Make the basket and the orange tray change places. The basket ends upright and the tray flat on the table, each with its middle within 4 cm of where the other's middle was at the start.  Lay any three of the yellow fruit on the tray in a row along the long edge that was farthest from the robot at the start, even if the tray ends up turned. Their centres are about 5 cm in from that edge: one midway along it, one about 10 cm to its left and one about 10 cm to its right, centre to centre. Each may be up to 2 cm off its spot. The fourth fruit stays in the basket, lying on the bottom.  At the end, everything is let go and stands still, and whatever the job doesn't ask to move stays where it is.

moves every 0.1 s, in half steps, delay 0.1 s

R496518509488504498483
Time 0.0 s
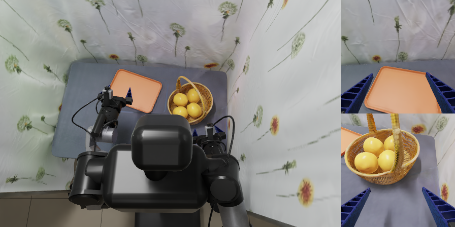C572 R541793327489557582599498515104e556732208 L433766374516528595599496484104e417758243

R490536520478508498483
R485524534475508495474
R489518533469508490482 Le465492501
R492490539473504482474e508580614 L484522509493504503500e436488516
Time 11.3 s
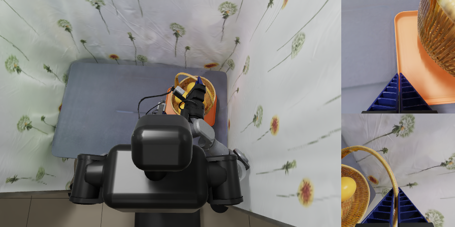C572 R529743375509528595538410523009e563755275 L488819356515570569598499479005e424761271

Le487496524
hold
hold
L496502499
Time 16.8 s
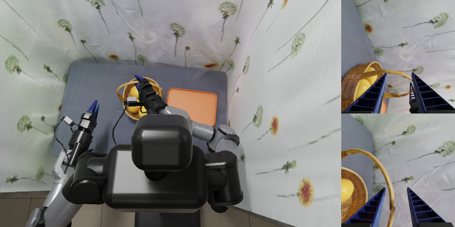C572 R452751377440527575512410542045e552748300 L407759350520512597513401509050e385726221

R500510498 L488494500501498496500
R500506498 L488494500501496496500
R500504500e506492511 L488492500501496494500
Re508490512 L492494498
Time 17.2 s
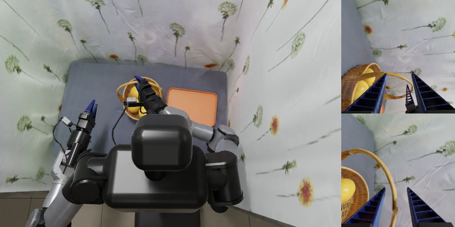C572 R452753377440528575512411543045e551748300 L405758350518511598509401509050e385725220

L496498499
hold
hold
hold
hold
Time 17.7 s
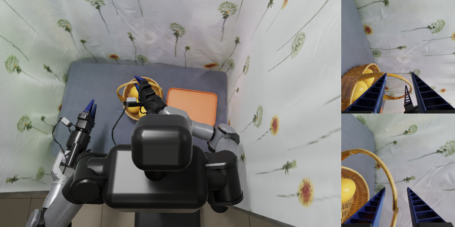C572 R452753377440528575512410542045e552747301 L404758350518510598508401509050e385725220

hold
hold
hold
R513502474497502504500
R525504448494504509500
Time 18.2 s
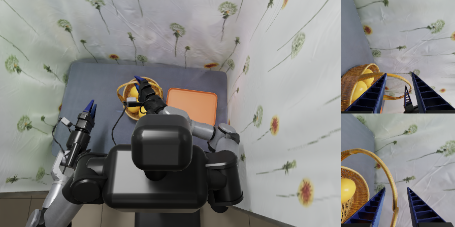C572 R453753376441528576512410542045e552748300 L404758350518510598508401509050e385725220

R519520435488506518500
R513532437485508525500
R505526456490506518500
R500530469488506520500
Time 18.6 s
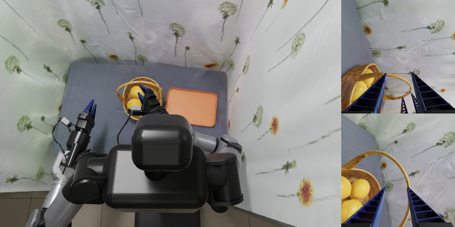C572 R457757365441526577526416548045e555754288 L404758350518510598508401509050e385725220

R497538473484510527500
R498552479480512529516
R493554486480510531516
R493552503480512529520
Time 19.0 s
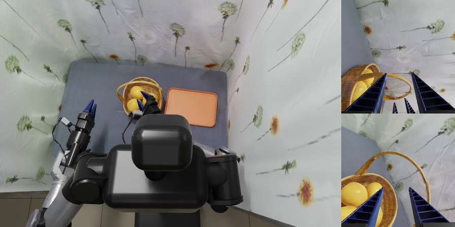C572 R456765361442523578545429554056e553758277 L404758350518510598508401509050e385725220

R494554511478514526512e474508476
R492550519478514528517e474506489
R489552522480512527512
R489554533479512524518
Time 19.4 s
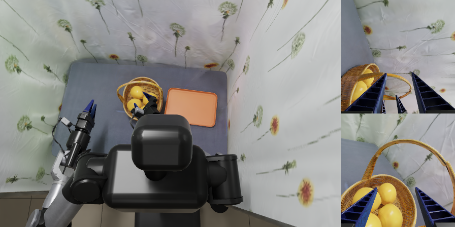C572 R454775363444523580563449559080e547760271 L404758350518510598508401509050e385725220

R491556537475514524513
R490548539477514522509
R489540535480510518500e482494539
R492532529483508513500e496492548
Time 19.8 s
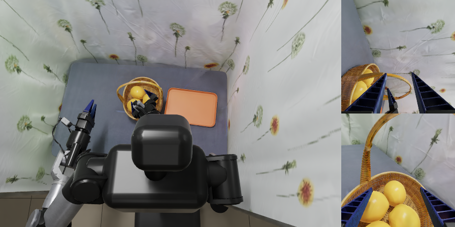C572 R452786370447527581575471559097e540760271 L404758350518510598508401509050e385725220

R494516517493502505500
R494514511493502505500
R493514513491504506500
R494512517491504506500e501490537
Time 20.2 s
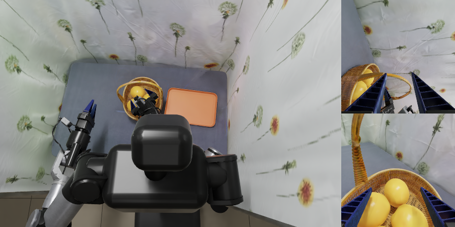C572 R451791373449531580578479559097e539759278 L404758350518510598508401509050e385725220

R495510513493504505500e508488542
R496508509496502501500
R495508507
R496508507495502503500
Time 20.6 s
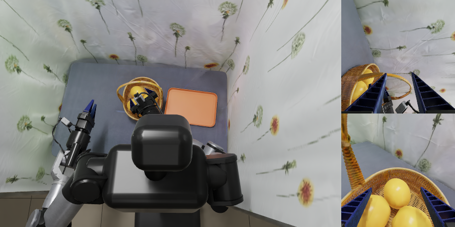C572 R450793376450533580580484557097e539757284 L404758350518510598508401509050e385725220

R494506509493502505500e504490529
R494504509493502505500e507486536
R497502505
hold
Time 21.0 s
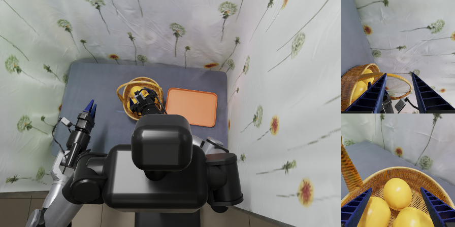C572 R449794378450535579582489557097e539756288 L404758350518510598508401509050e385725220

hold
hold
R499512504493508503500
R496524509485514503500
R492532519475516503500e468482538
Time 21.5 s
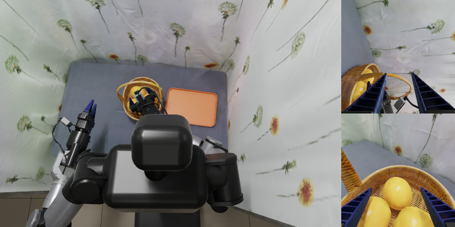C572 R449796378452538579584491554097e538755289 L404758350518510598508401509050e385725220

R494518517483510503500e487478544 Le498498500
R492514521485506501500
R493530523472504498500
R494526531466502497500
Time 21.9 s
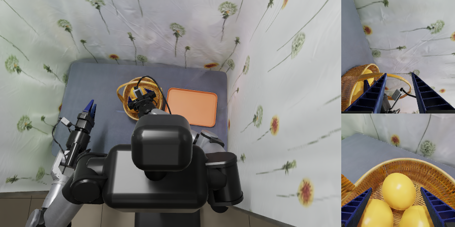C572 R448804382458553573587503548097e533750299 L404758350518510598508401509050e385725220

R494520527467498500500e487444575
R496524518470496498500e488440569
R502522513478496496500
R499518506484496499500
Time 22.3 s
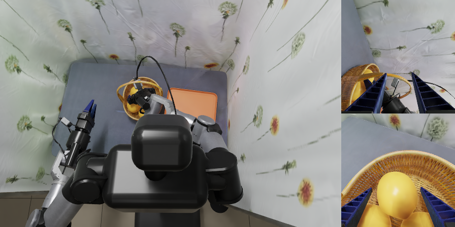C572 R447809385457569559587513548097e529741310 L404758350518510598508401509050e385725220

R496516499488498500500
R496506501
R494500499e498490510
R494498499e502490509
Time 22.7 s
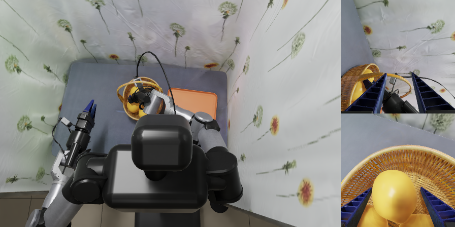C572 R447812385457572554587515548097e527738312 L404758350518510598508401509050e385725220

hold
hold
hold
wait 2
R498500500498500502460
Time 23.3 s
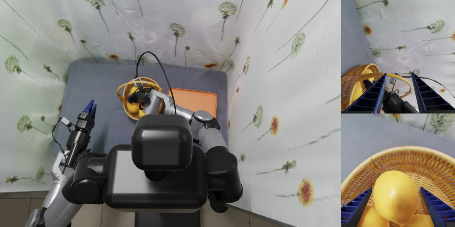C572 R447812385457572555586515548097e527737313 L404758350518510598508401509050e385725220

R500500500500500502460
R500496502502500500460
R500498500500500500460
R502500500498500500460
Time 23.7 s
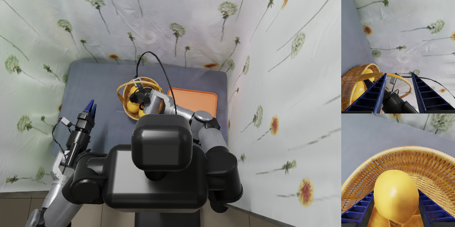C572 R446811385457572554586516548072e527737313 L404758350518510598508401509050e385725220

R502500500500500500460
R502500502500500500460
R500494502508502502490
R499484506518504504490
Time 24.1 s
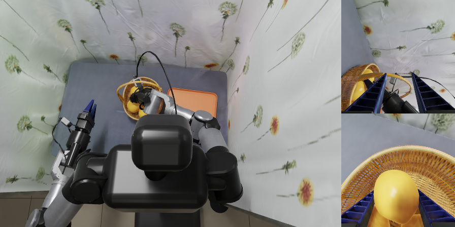C572 R447811386457570557587514547072e528738312 L404758350518510598508401509050e385725220

R497480495525504507490
R499474494531506510490
R499470485530508512490
R501464484530512512490e518534461
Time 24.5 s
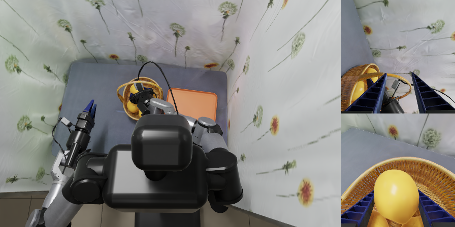C572 R447805387457556571588510546072e532744306 L404758350518510598508401509050e385725220

R510458471528514514490e520532459
R514454460528514512490
R532454443517520516490
R543452429509524518490
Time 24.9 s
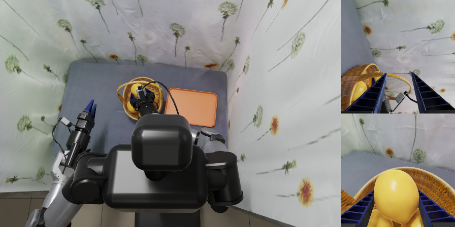C572 R451795381462535586592509537072e536751297 L404758350518510598508401509050e385725220

R527470455504514511490
R504494482e506500499
Re502494513
hold
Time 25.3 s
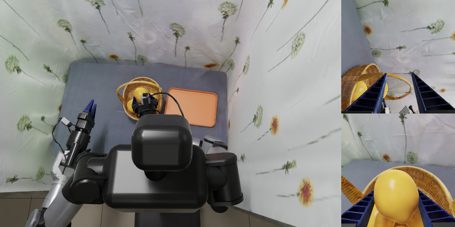C572 R455790374468530590594514529072e539755289 L404758350518510598508401509050e385725220

hold
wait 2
R522492482497510504490
R544482464493518507490
R536484464493514507490
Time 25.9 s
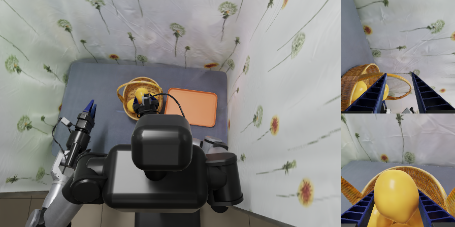C572 R459789372471531591596516525072e541756288 L404758350518510598508401509050e385725220

R543490470491516506490
R559494469489520506490e523504486
R557494473488520508490e522502492
R554496476486518507490
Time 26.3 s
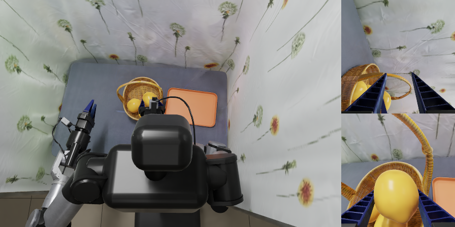C572 R469787365482536591597521510072e545757283 L404758350518510598508401509050e385725220

R563502480482522507490
R558504487487520505490
R556506493489520506490
R569512493485524505490
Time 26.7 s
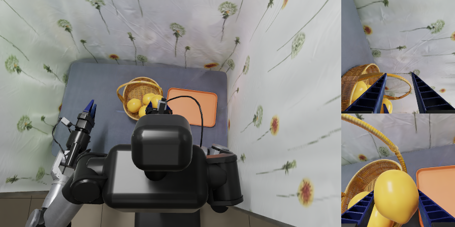C572 R481787362493545589596526494072e548758280 L404758350518510598508401509050e385725220

R560510496487520504490e516498503
R557512499487520504490e517496507
R566512507487522504490
R562510508489522504490
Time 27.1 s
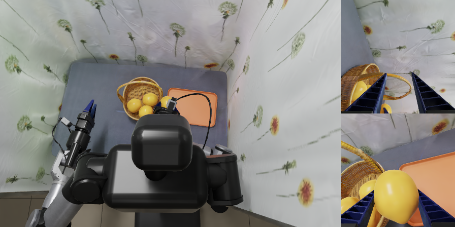C572 R496791361507556583593527475072e551758280 L404758350518510598508401509050e385725220

R564514507489522502490
R565518509489522504490
R567518511489522502490
R567518513489524502490
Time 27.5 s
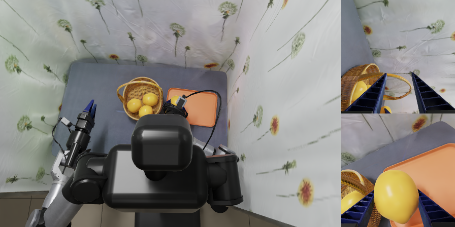C572 R507794362516561577588526461072e552757279 L404758350518510598508401509050e385725220

R570520516489524502490
R570520516491524502490
R570520518492524500490
R570522518492524500490
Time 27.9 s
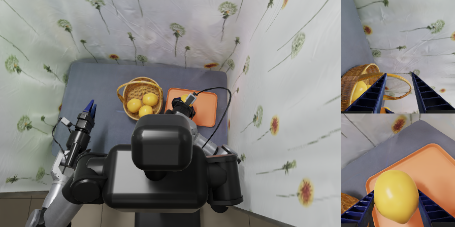C572 R520798365527567569580524445072e553757280 L404758350518510598508401509050e385725220

R571522520492524500490
R544514513494516499490
R544512515496516499490
R555518521496520501490
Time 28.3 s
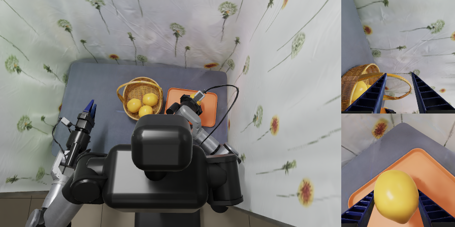C572 R532802368537570561571521433072e554756283 L404758350518510598508401509050e385725220

R569522524494524501490
R544514515496514499490
R540514516498514500490
R545520519498516502490
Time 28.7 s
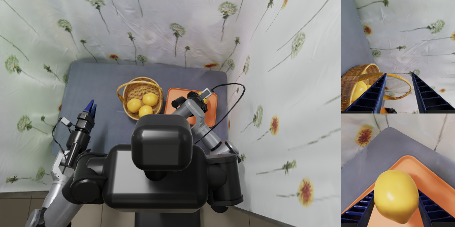C572 R543805372544572553562518424072e554755286 L404758350518510598508401509050e385725220

R547518520498516500490
R538514514498514500490
R527510509498510500490e510488520
R517512507498506500490e511490518
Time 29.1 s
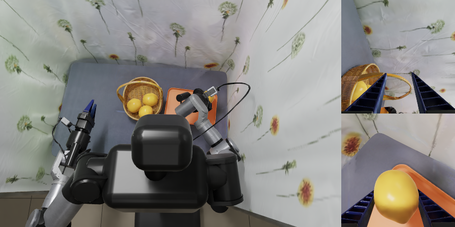C572 R551809375549573547554517418072e554754289 L404758350518510598508401509050e385725220

R517512507498504498490
R513514507
R511510506500504500490
R511508504
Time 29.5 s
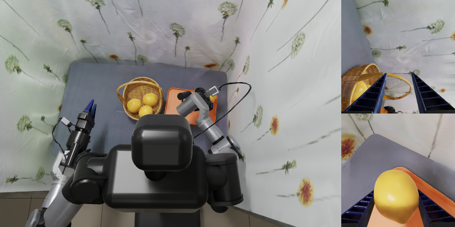C572 R554811376551573545552516416072e555753291 L404758350518510598508401509050e385725220

R509506504500504502490
R509508504
R509506506500504500490
R507506504e508492512
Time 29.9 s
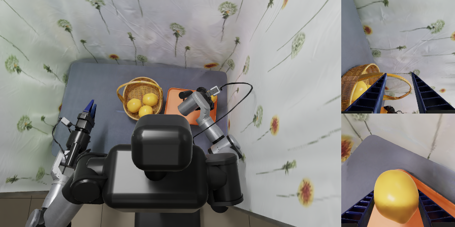C572 R556813377551574544550516415072e555752292 L404758350518510598508401509050e385725220

R504504501500502500528e510492510
R502502500500500498528
R502502500500500500523
R500500500500500500505
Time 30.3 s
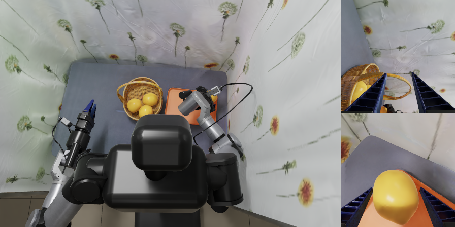C572 R556813377552574543549516414097e556751293 L404758350518510598508401509050e385725220

hold
hold
hold
hold
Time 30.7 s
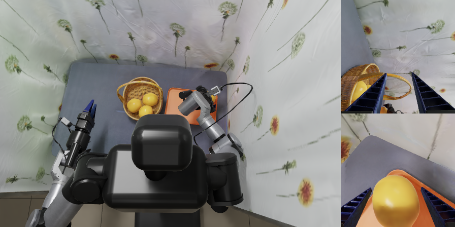C572 R556813377552574543549516414099e556751293 L404758350518510598508401509050e385725220

hold
hold
hold
R480480490500494498500
R459460480500488498500
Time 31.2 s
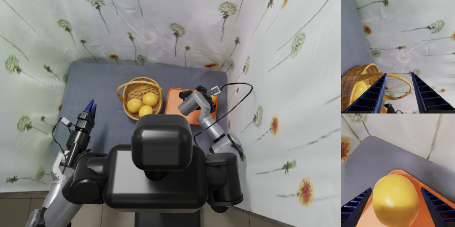C572 R556813377552573544549516414099e556751293 L404758350518510598508401509050e385725220

R441464478501478496500
R439472480501474494500
R441480478499474496500
R441480480499474494500
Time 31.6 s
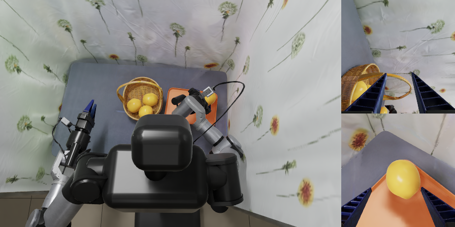C572 R544805373547572552562515423099e556753290 L404758350518510598508401509050e385725220

R436482481500470492500
R444488483499476496500
R446488483497476495500
R436488481497470493500
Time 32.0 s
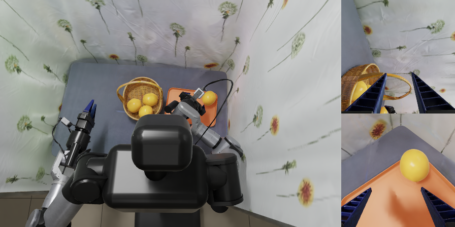C572 R533802369540570559576511436099e556753289 L404758350518510598508401509050e385725220

R444490487499476496500e485508491
R445490487497476495500e484508491
R436490481497472495500
R446490485499476496500
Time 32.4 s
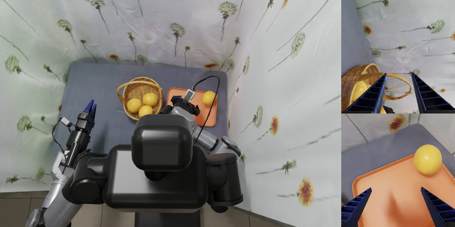C572 R521799366531569565587506452099e553754289 L404758350518510598508401509050e385725220

R445490487497476495500
R436490485495472493500
R445492487495476495500
R447494487495476495500
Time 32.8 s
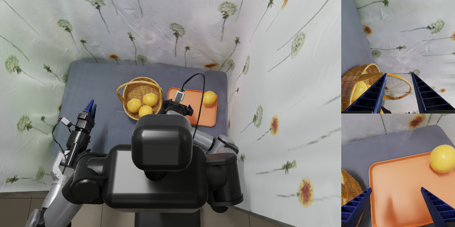C572 R509797364522570568595501469099e551754290 L404758350518510598508401509050e385725220

R435492487493472495500
R445492487495476497500
R449492490493476495500
R436496485489470492500
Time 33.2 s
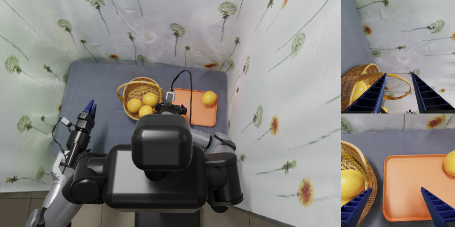C572 R497795361511573568599495489099e547753294 L404758350518510598508401509050e385725220

R447496489495478497500
R451498490493480496500
R437500487487472493500
R453496493491480496500
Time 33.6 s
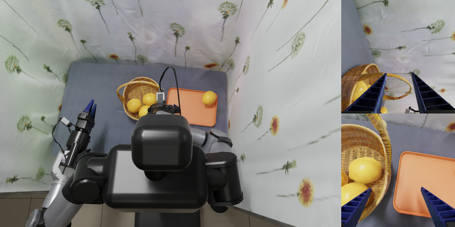C572 R486795359503577564600492505099e543751297 L404758350518510598508401509050e385725220

R462500494491484496500
R458504494489480496500e487476536
R458502496488482498500e490472541
R478500500495488497500
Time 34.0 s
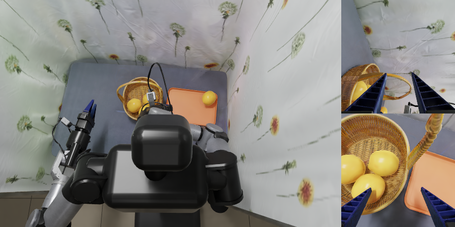C572 R477795357496582558598491520099e539748302 L404758350518510598508401509050e385725220

R480504498494490499500
R478508496492490500500
R480504500492492500500e498472532
R484502499494492499500e501468537
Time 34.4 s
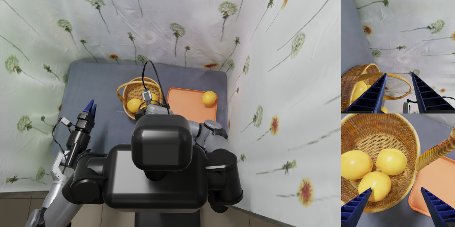C572 R473796356493585553596491528099e537745306 L404758350518510598508401509050e385725220

R491502504496492497500
R490506498494494499500
R490504500496496499500
R486502499496494501500e499472526
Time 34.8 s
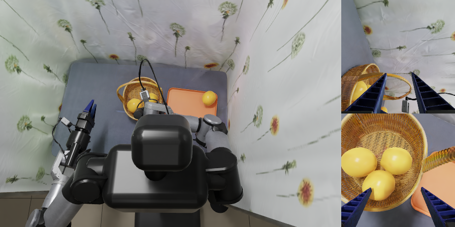C572 R470797356491587549594491533099e537741310 L404758350518510598508401509050e385725220

R488502498496496501500e502468531
R501500506
hold
hold
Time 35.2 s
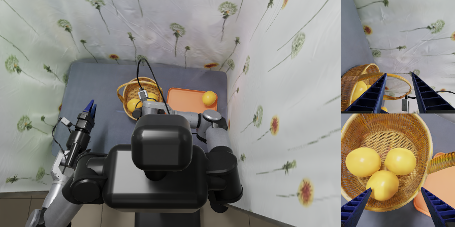C572 R469797356490587548593492535099e536737314 L404758350518510598508401509050e385725220

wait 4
R485504491490498498500
R471506482480496498500
R468508485475496501500
R475516491471494500500e473462525
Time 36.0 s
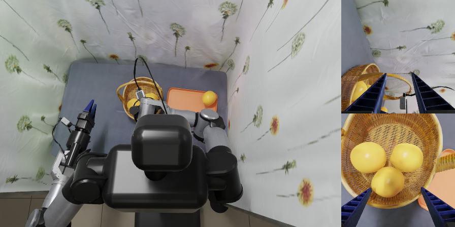C572 R464799353489593536592496539099e532735316 L404758350518510598508401509050e385725220

R482526500472490498500e472456529
R491530515476484495500
R494542509478484500500
R495524507487494502500e484484507 Le498498500
